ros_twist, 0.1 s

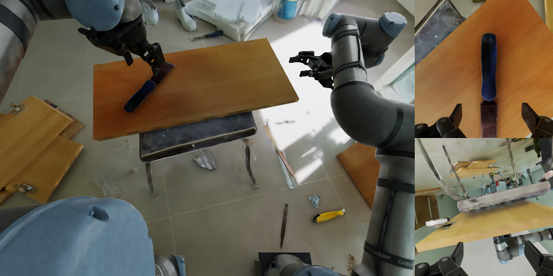R 674 -320 468, -17 99 0, -96 -17 22, 87. L 561 182 566, 0 0 -100, 45 89 0, 87. Camera 104 2 1027, 45 -1 -89, 0 -100 1

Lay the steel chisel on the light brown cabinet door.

right_twist: {linear: {x: 0.000, y: 0.000, z: 0.000}, angular: {x: 0.00, y: 0.00, z: 0.00}}
right_gripper: {position: 0.088}
left_twist: {linear: {x: 0.000, y: 0.000, z: 0.010}, angular: {x: 0.00, y: 0.00, z: 0.00}}
left_gripper: {position: 0.088}
